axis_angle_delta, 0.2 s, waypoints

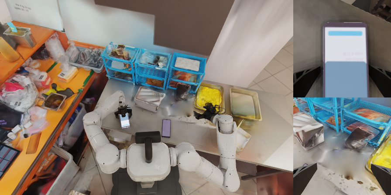R 362 -410 260, 75 32 -58, 39 -92 0, 89. L 434 183 16, -25 -6 -97, -18 98 -1, 90. Camera -191 24 1314, 54 -3 -84, -4 -100 1

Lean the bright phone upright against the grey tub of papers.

left position: -0.1 0.1 -0.3; rotation: 0.79 0.51 0.34 0.2; gripper: 8.7
